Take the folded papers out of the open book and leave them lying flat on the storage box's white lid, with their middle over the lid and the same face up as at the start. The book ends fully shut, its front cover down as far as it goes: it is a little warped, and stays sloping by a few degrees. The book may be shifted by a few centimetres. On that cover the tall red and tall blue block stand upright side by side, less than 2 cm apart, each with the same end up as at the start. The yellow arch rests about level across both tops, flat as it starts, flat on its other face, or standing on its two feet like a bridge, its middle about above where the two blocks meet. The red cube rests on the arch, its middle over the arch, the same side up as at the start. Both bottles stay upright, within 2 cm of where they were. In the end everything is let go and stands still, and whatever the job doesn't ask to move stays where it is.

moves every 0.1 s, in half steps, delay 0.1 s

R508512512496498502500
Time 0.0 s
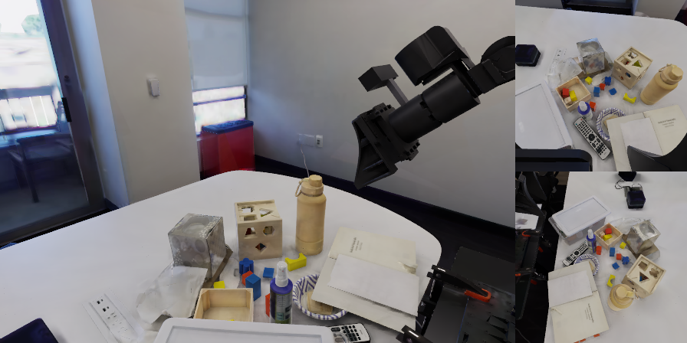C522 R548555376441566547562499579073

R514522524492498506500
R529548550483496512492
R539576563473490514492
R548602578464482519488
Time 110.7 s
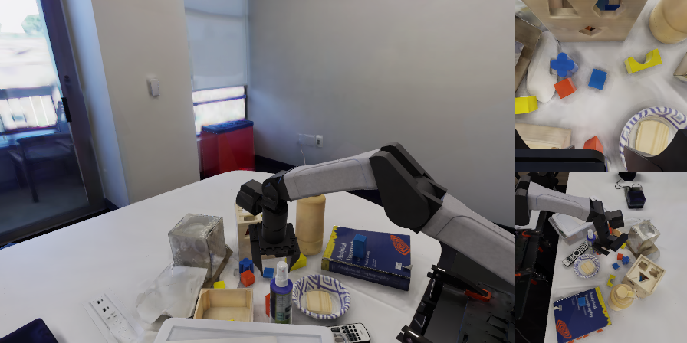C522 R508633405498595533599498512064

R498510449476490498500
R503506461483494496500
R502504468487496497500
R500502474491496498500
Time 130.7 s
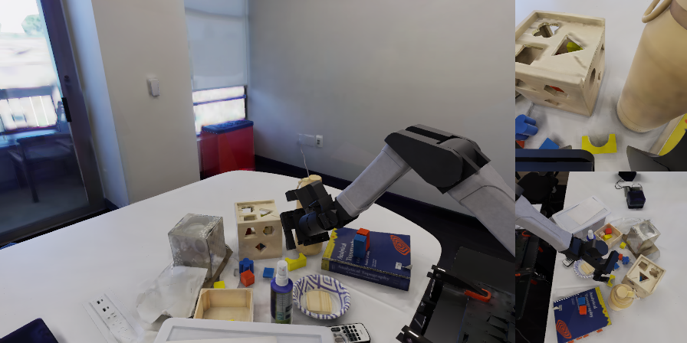C522 R528636439472562573593501536072

R503540497501490496500
R507536495498492496500
R510538490495494496500
R513540490494494495500
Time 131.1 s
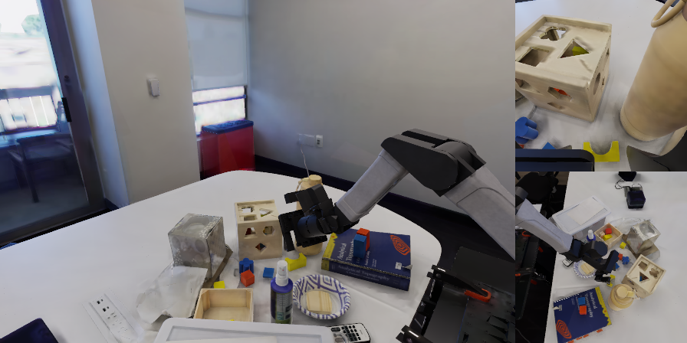C522 R526636440469558575592500539072

R513542487492494494500
R514544486492494494500
R511540486492496494500
R510528490494496495500
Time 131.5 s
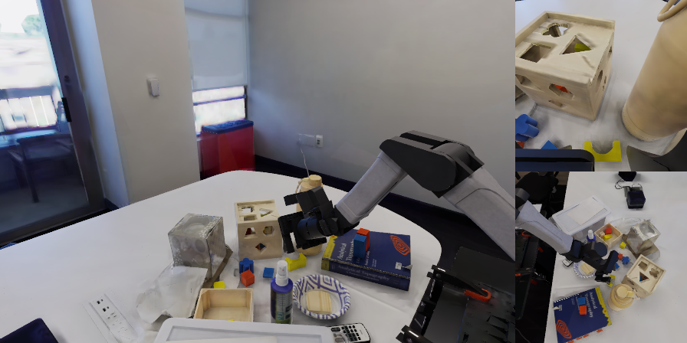C522 R526639439467559574591500540072

R507512498
R504498501
R505496504
R505496504
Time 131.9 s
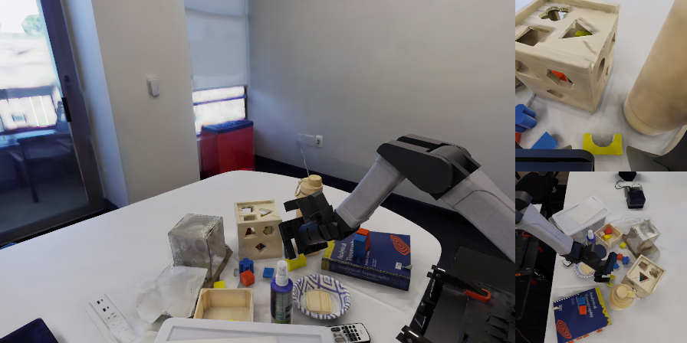C522 R527642438467561572591499542072

R503496503
hold
R500496500
R500496500
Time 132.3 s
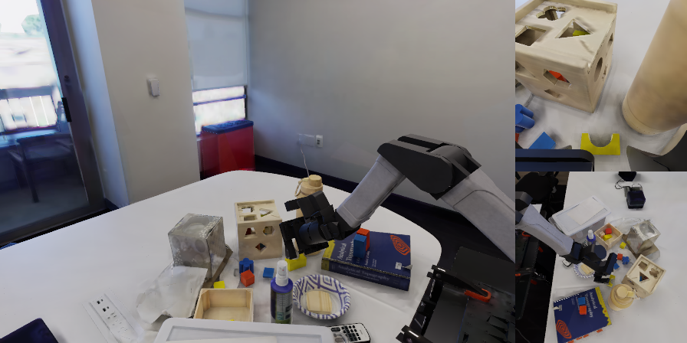C522 R527642438467562572591499542072

R499494502
R499494502
R497494500
R497494500
R497494503
R497494503
R497494503
R497494503
R499494502
R496500505
R496506507
R497510510
R497516510
R498522512
R500532510
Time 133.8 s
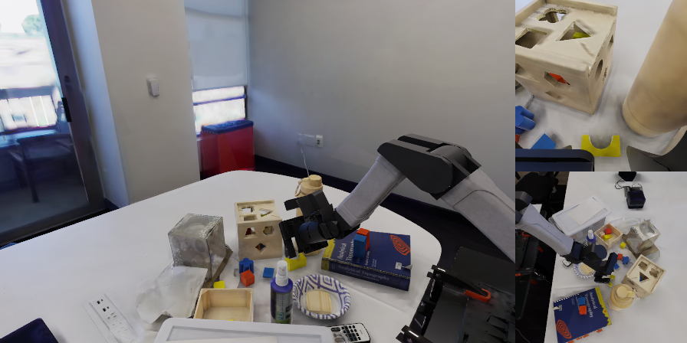C522 R527641439467561572591499542072

R501540508500502497500
R502544507
R502542507
R501538506
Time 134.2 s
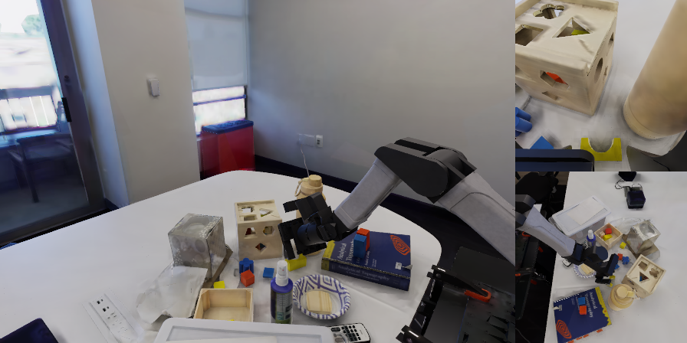C522 R526644440467561572591499542072

R498534509
R498534509
R497534510
R498536509
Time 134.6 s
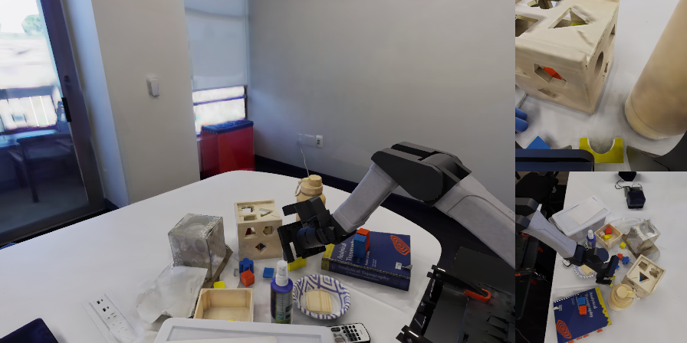C522 R526647440468562572591499542072

R498532509
R499526507
R499520507
R499516507
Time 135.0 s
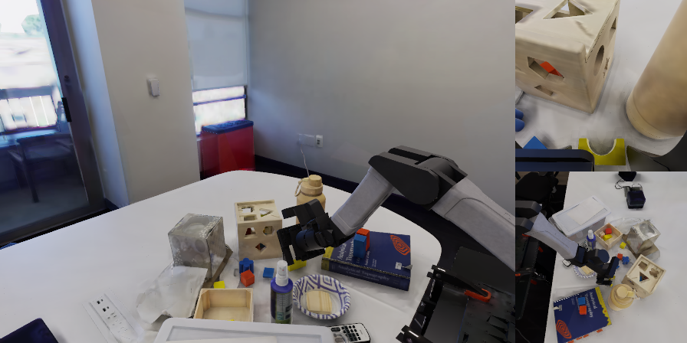C522 R526649440468562571591499542072

R499516507
R502516504
R504512501
R503506503
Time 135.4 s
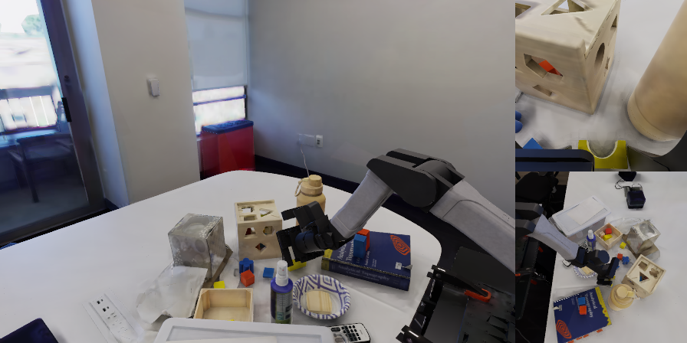C522 R526651441468562572591499542072

R502498504
R500496503
hold
hold
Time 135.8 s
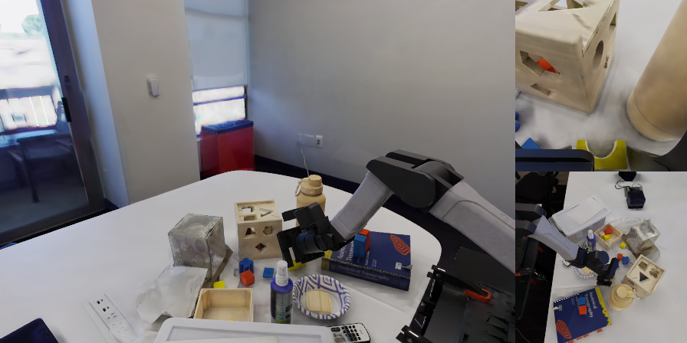C522 R526651441468561572591499542072

hold
R500500500500500500478
R500500500500500500478
R500500500500500500489
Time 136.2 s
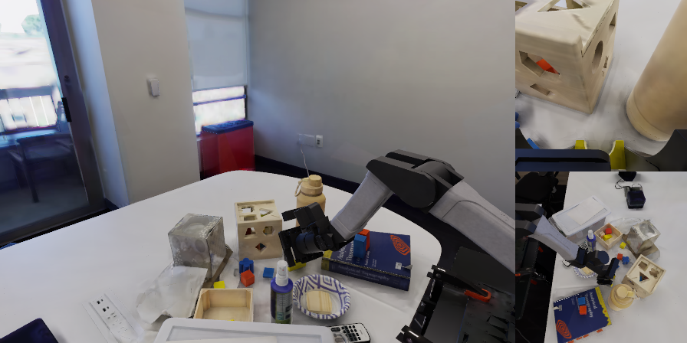C522 R526651441468561572591499541059

R500498500500500500492
R500482500500500500492
R500466500500500500493
R501428498500498500490
R503390500
R529352496500492500490
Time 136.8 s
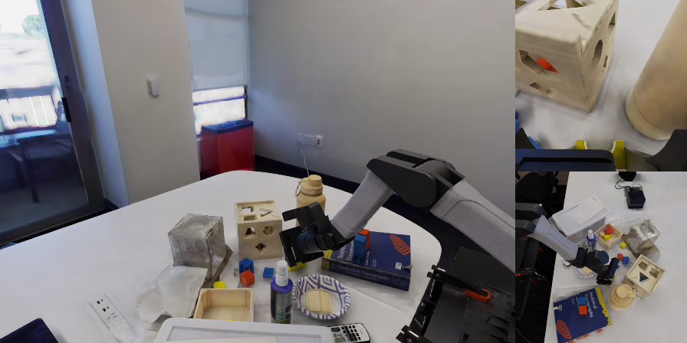C522 R527650440469563571591498542057

R551328495503488503490
R591338486503484503490
R614366477502480501490
R629398471497468497490
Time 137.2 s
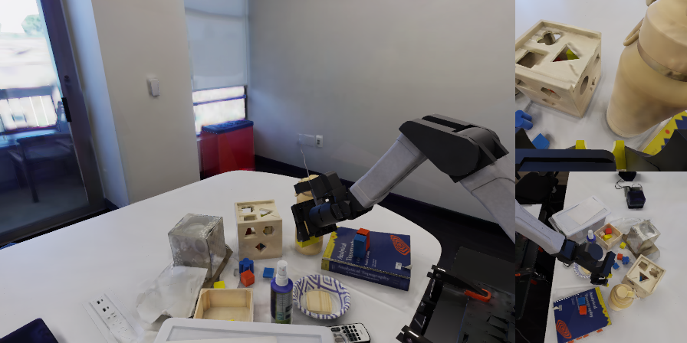C522 R537627441467561572590497544057

R629414471497458495490
R618422485497442495490
R609422493498430493490
R585448494498426493490
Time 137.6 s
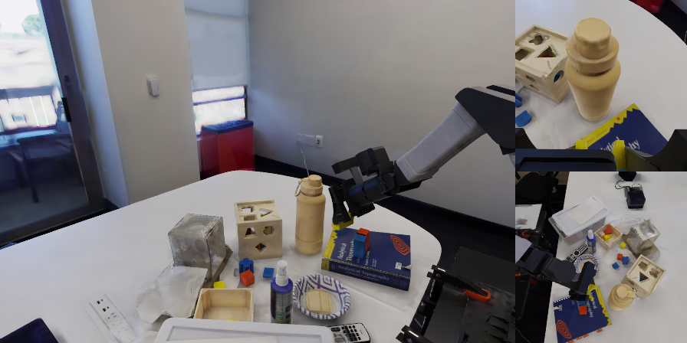C522 R562614441459562567583495555057

R563470489497424495490
R523508478497436497490
R498546470496448499490
R479574462492462501490
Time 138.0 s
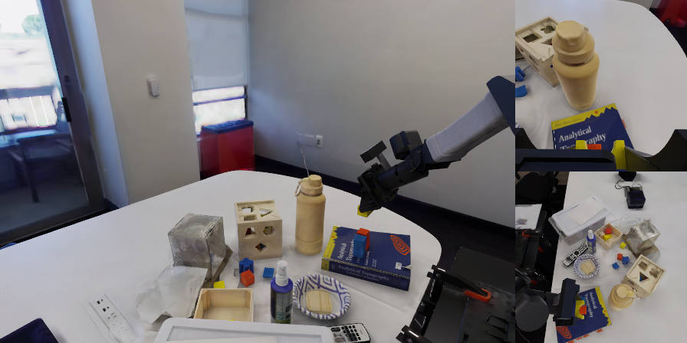C522 R577609446446563556566490575057

R479584462489472501490
R482556472492482504490
R482530480496486505490
R483510486501490506490
